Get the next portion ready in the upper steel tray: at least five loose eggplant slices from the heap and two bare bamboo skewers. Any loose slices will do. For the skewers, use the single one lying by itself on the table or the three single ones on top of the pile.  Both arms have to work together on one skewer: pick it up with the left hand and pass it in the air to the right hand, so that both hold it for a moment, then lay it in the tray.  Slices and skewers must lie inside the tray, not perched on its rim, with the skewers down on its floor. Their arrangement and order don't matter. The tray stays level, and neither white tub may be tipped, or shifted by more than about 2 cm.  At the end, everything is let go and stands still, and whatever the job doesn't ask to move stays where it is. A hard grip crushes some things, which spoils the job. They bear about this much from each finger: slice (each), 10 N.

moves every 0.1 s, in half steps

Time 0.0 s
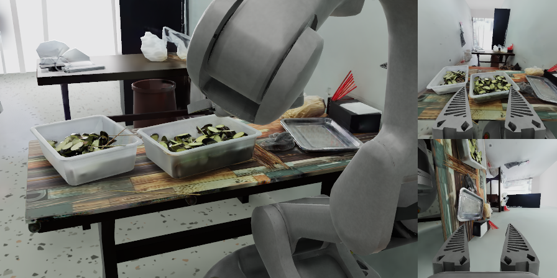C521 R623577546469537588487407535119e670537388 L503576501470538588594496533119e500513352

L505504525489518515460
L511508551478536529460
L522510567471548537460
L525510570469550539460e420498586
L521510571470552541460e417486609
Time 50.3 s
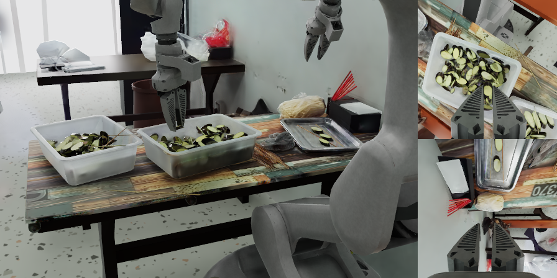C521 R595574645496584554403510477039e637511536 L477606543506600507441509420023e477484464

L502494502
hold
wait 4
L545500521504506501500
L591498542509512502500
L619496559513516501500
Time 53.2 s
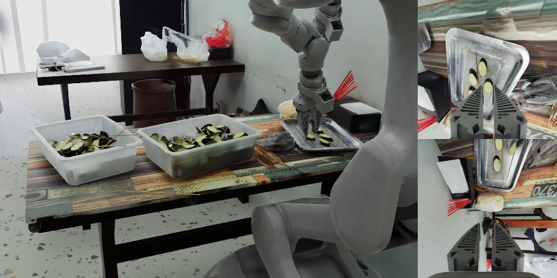C521 R595574645496584554403510477039e637511536 L586628594513592537410527465028e539508497

L500504502
L502504500
L502504500e494506499
Le492506500
L499506494
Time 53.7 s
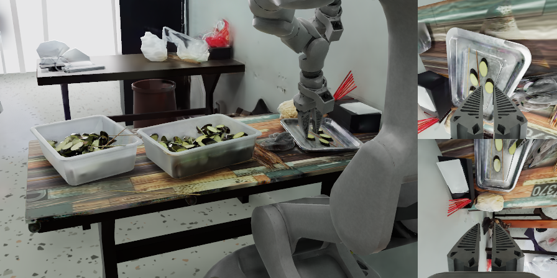C521 R595574645496584554403510477039e637511536 L586629594513592537410527466029e539509496

L496502499
hold
hold
hold
hold
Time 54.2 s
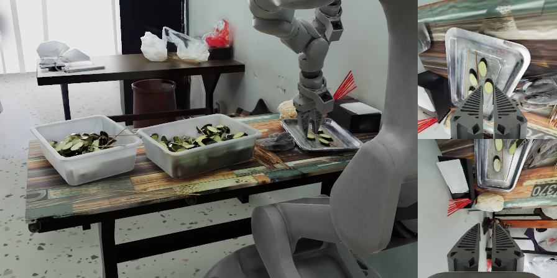C521 R595574645496584554403510477039e637511536 L586629594513592537410527466029e538509496

hold
hold
L491458498500498502500
L482416493
L440406488497490505500
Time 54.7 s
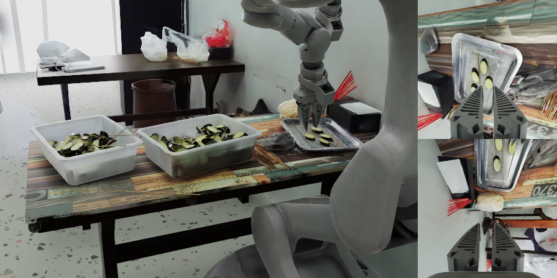C521 R595574645496584554403510477039e637511536 L583620591511593536410525464029e531504496

L397424477492486510500
L377442471488484513500
L373450467488484513500
L374456465488482513500
L374460463488482513500
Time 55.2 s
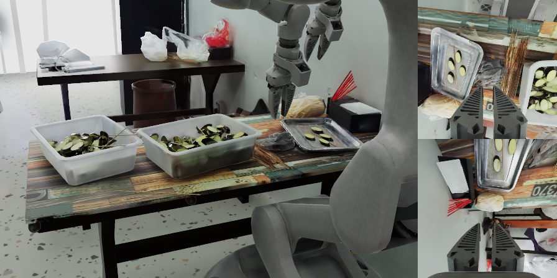C521 R595574645496584554403510477039e637511536 L554608581496597526413510451029e513494493

L373466461488482513500
L371472460487482515500
L369484458487482515500
L373490457486484513500e479466486
L372496455486484513500e487468488
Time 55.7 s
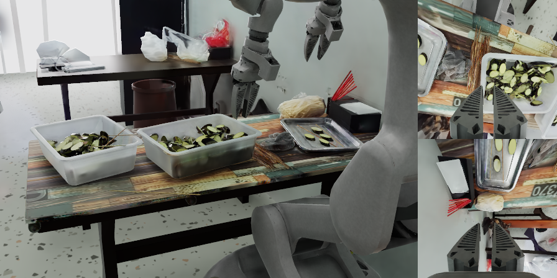C521 R595574645496584554403510477039e637511536 L521606570481597512421492439029e505489489

L374490465489484515500
L373496461487482515500
L374504455486482513500
L378510456486484513500
L380516456486484511500e514506507
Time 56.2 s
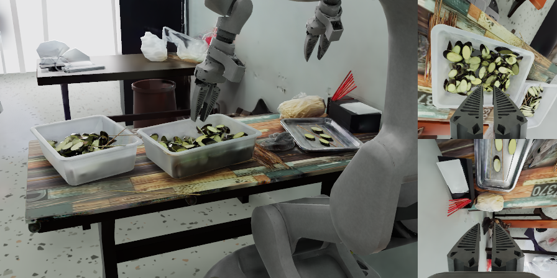C521 R595574645496584554403510477039e637511536 L488607559467594496433474430029e502488488

L411538466489488508500e523516514
L443546490497494505500
L479536496
L495518495
L504504501
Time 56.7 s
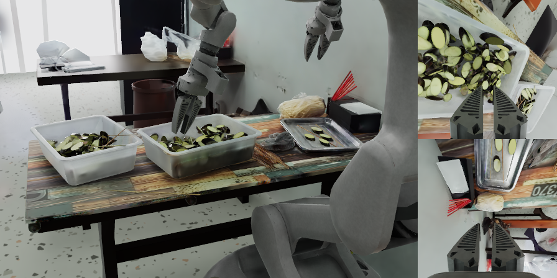C521 R595574645496584554403510477039e637511536 L477613555464593491438469428029e505492490

L503502504
L503502504
L502502502
hold
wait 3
L496512503502508500500
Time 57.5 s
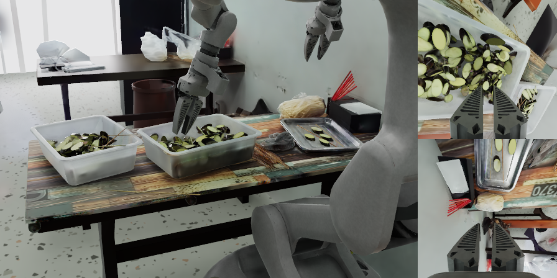C521 R595574645496584554403510477039e637511536 L478614555465593492436470429029e506493490

L495524503502518500500
L494530501502518498500
L494532501502516498500e505500503
L491532498500510498500e514506507
L499522504
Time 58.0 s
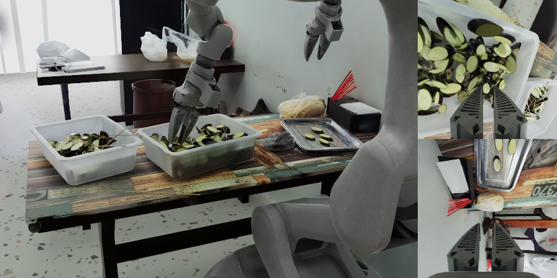C521 R595574645496584554403510477039e637511536 L475622556464593498428471437029e505494490

L501518504
L501518496
L502508498498500500490
L502504498498500500490
L504502497500502500494
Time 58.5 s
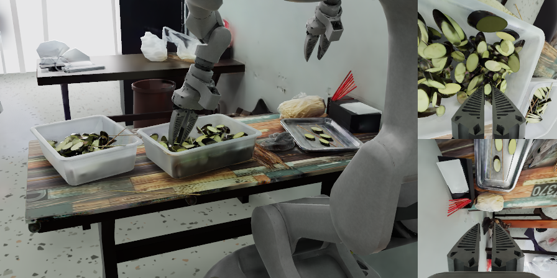C521 R595574645496584554403510477039e637511536 L474624556464593497428471437020e507496491

L505504497
L504502497
L504502499
L510464500
L516426501
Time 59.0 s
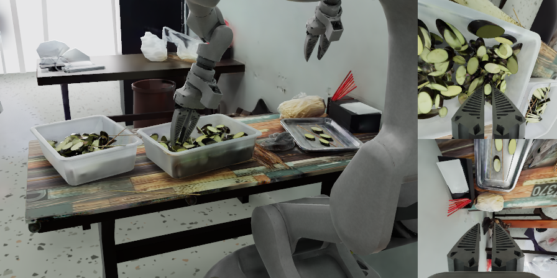C521 R595574645496584554403510477039e637511536 L476620555465594497427471438020e505493490

L509398504
L501392506
L497432507e502452491
L497472505e510476500
L501490506
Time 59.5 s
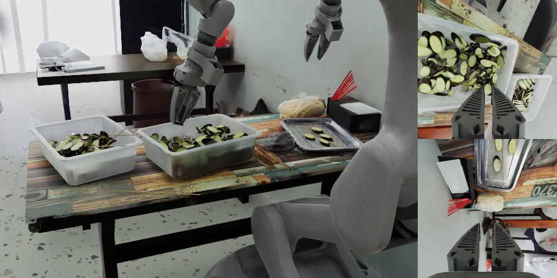C521 R595574645496584554403510477039e637511536 L476605555464593497428471437020e503482487

L505494505
L504498501
hold
hold
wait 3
L545498509501504496500
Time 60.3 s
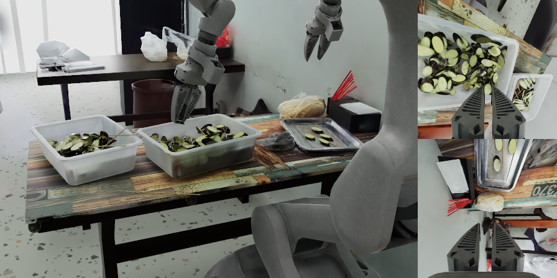C521 R595574645496584554403510477039e637511536 L478605556465594498427471438020e504481487

L592498518504508491500
L622496528508510488500
L629496530508510488500
L631494532508512488500e535478511
L633496529510512488500e539480512
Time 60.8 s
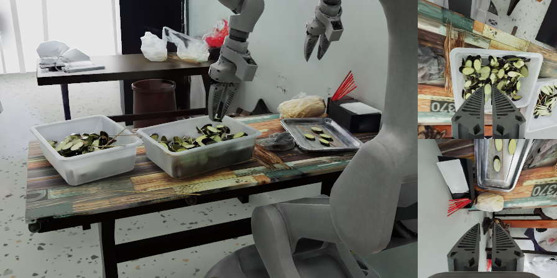C521 R595574645496584554403510477039e637511536 L508605562476597506419483443020e509477489

L629494532510512490500
L631496530508512490500
L635504529508512488500
L634514527507512486500
L634524525505512487500
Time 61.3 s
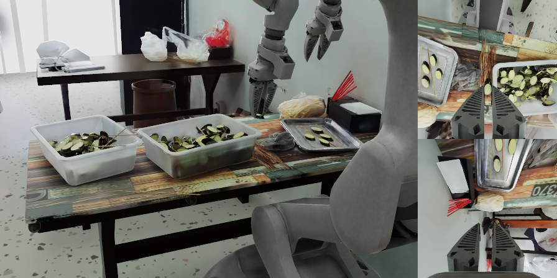C521 R595574645496584554403510477039e637511536 L541605569487598515413496452020e519477492

L632530525506512489500
L632538523508510488500
L628542524508510488500
L626544525508512490500
L628546524508512490500
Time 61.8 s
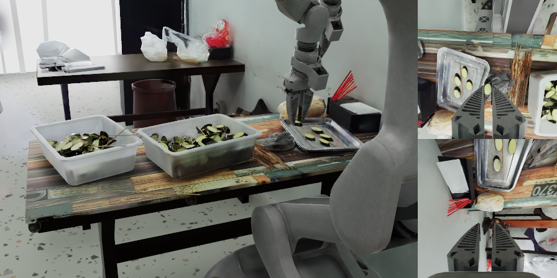C521 R595574645496584554403510477039e637511536 L573613576499598522409508460020e532487496

L606562517504510491500e557574508
L580576512503508493500e552582503
L540582496
L519572492
L503542495500500500520
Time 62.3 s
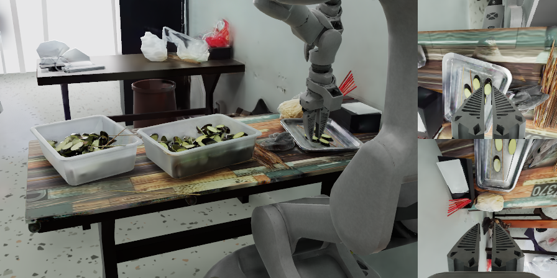C521 R595574645496584554403510477039e637511536 L586628579504597524407513464024e543501497

L503518495500500500520
L500504500500500500512
L496502503
hold
hold
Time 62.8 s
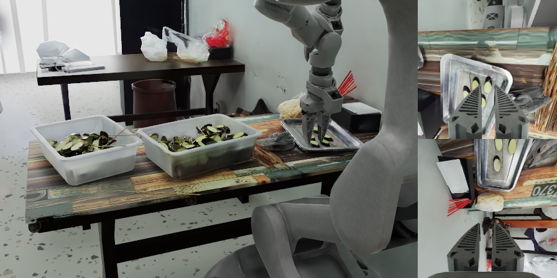C521 R595574645496584554403510477039e637511536 L586629578504597524408513464038e543502497

hold
hold
hold
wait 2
L495458497500500500522
L491416496498500500522
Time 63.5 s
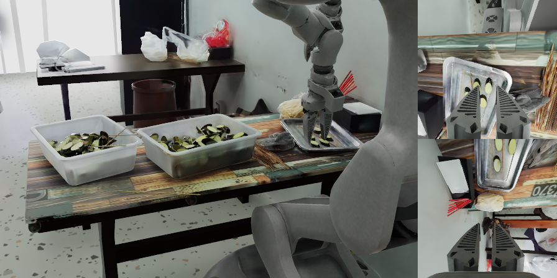C521 R595574645496584554403510477039e637511536 L587625577505597523407513465052e541499497

L459388490496498503512
L436386477493498504500
L413398465489498504500
L401410455487500505500e418438478
L407424454486500503500e428446476
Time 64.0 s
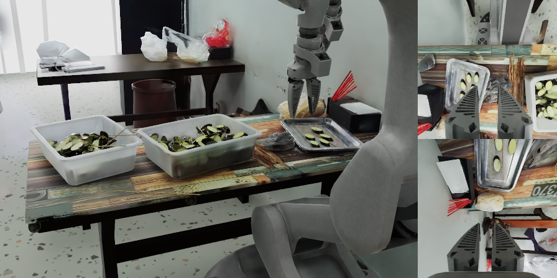C521 R595574645496584554403510477039e637511536 L571602568502599514407507465058e525482495

L416432458488498502500
L448458478495498503500
L478482494
L495498497
L497500496
L497500496
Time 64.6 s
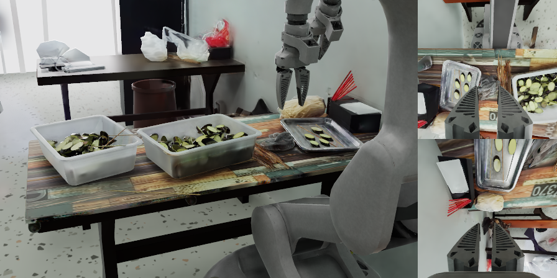C521 R595574645496584554403510477039e637511536 L562595564501599510407505464058e518477492

hold
hold
hold
hold
hold
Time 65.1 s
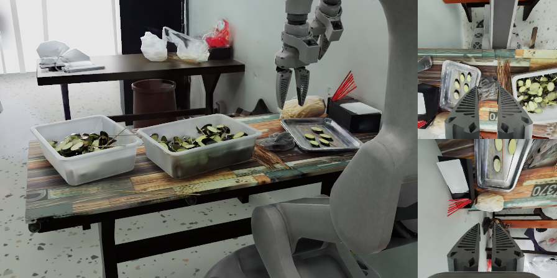C521 R595574645496584554403510477039e637511536 L562595564501600510407504464058e518476492

hold
hold
hold
hold
hold
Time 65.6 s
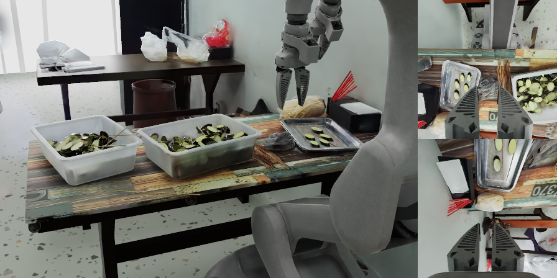C521 R595574645496584554403510477039e637511536 L562595564501600510407504464058e518476492

hold
hold
hold
hold
hold
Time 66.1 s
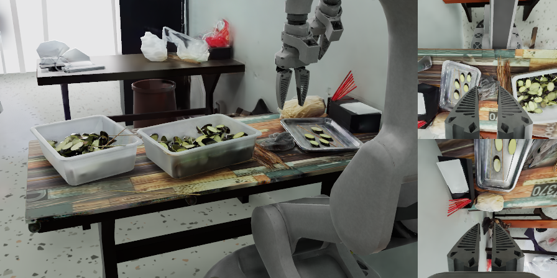C521 R595574645496584554403510477039e637511536 L562595564501600510407504464058e518476492

done
